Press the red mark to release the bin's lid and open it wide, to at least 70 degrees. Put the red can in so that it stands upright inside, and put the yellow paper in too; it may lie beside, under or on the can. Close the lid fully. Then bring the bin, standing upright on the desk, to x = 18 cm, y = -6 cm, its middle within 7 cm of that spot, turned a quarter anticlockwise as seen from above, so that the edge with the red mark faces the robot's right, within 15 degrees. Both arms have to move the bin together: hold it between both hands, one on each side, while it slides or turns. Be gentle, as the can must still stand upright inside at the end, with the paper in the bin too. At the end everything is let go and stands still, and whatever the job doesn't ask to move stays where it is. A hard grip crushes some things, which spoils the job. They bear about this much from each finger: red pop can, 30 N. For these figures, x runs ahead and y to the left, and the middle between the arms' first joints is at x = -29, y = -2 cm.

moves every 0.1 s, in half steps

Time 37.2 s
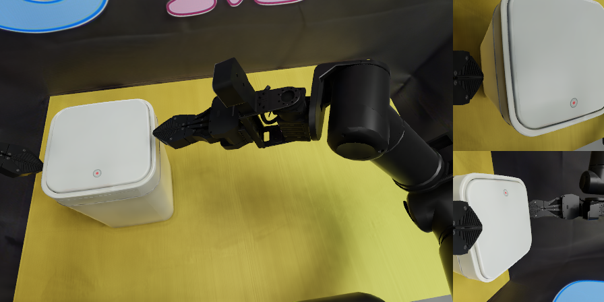C561 R468616324411544510511499599000e596617289 L402634313550587503507500400000e384571232

R530552538498520502500
R517552532498516502500
R505552529498514502500
R500550520498512500500
R498542514498508500500
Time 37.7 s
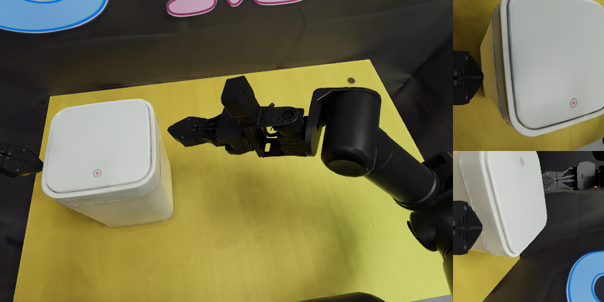C561 R471628332412543523525499597000e599624283 L402634313550587503507500400000e384571232

R497526508e491522487
R494524503498502500500e489520489 L504500500
R490518499 L506502501
R490518499500502502500 L508502501
R492518499 L506502499
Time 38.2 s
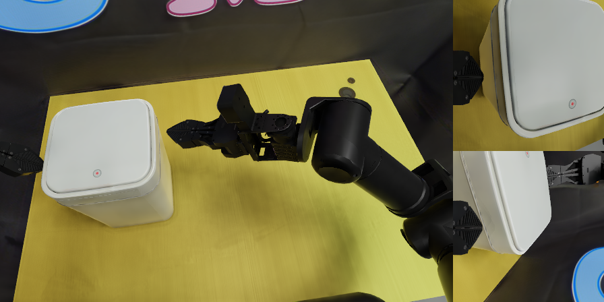C561 R469632334413542525527499596000e597627281 L403634314550587504507500400000e384570232

R492518497 L506500499
R494512497 L506502499e502490502
R494512495 L506502501e502490502
R494512497498502500500 L504502498
R492512495 L504502498
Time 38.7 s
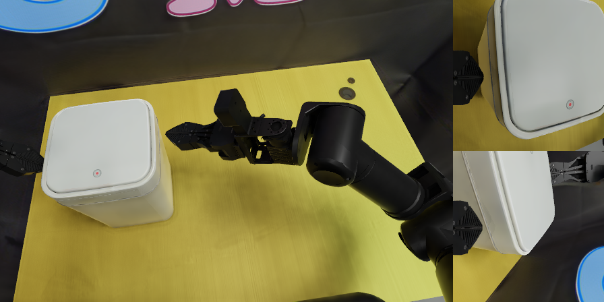C561 R468635334413542526528500596000e596629280 L404634314550587503507500400000e385569232

R494508495
R498506498
hold
R498502496
R498502496
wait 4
R490500497 L510500501
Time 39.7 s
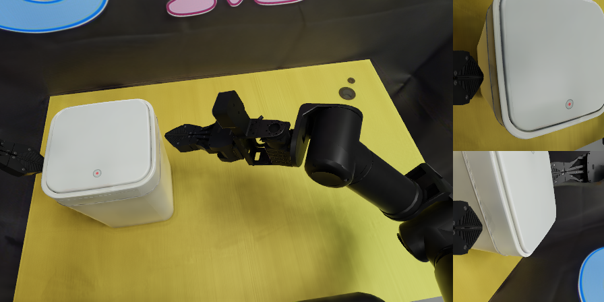C561 R467636334413542525528500596000e595629280 L405634314550587503507500400000e385569232

R480500496 L520500504
R478500498 L524500503
R480498500 L522500502
R486500500 L518498502
R485498494 L518496502
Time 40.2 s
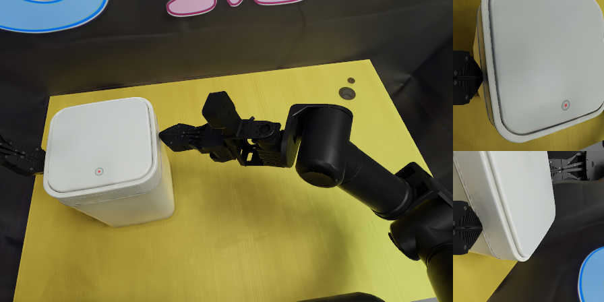C561 R464636335414543527530499595000e592630281 L408635314549587503508499400000e385568231

R489498489 L522496504
R496498485 L524494505
R508498485498494502500 L536494506
R518496484498494502500 L545492507502504498500
R528496485 L556492506502506498500
